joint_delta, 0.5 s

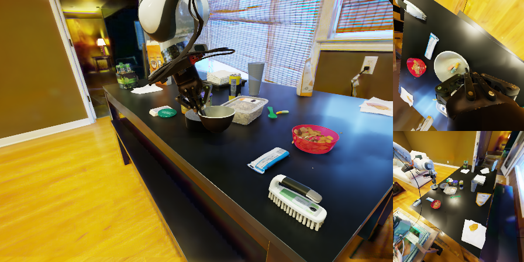R joints 29 50 -18 -83 9 111 71, 604 152 97, -32 -16 -93, 80 47 -36, 4. Camera 154 506 322, 73 -53 -44, -61 -79 -6

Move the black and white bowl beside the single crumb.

R507495488495494491500496
